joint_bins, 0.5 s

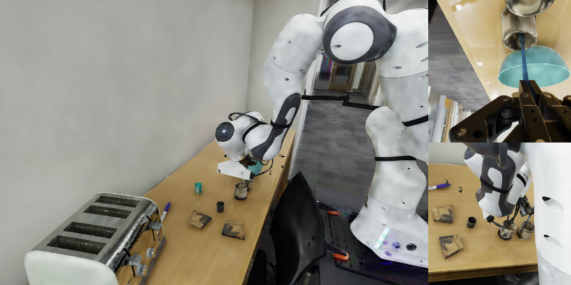R joints 39 32 -44 -133 -50 144 135, 486 -187 147, -4 -74 -67, 100 -4 0, 7. Camera 240 706 607, 39 -85 -37, -90 -43 2

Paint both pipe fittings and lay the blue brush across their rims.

115 117 129 132 142 127 103 1
